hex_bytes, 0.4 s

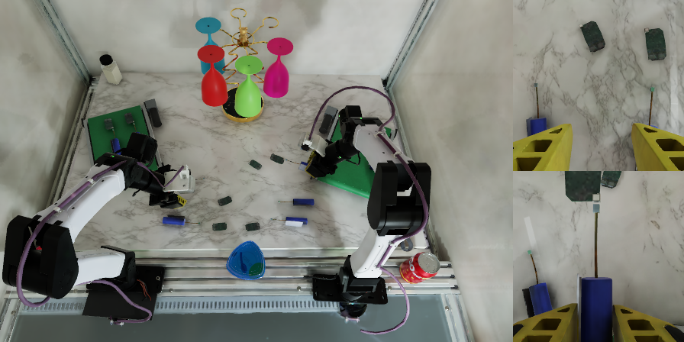R 184 850 500, -55 83 7, 30 12 95, 22. L -183 844 401, 57 82 10, 4 10 -99, 40. Camera 946, 3 87 49, 100 -3 0

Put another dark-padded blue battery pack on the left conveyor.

7BC8B575C6A3837A5BFFF69785C82F7D97B1858920
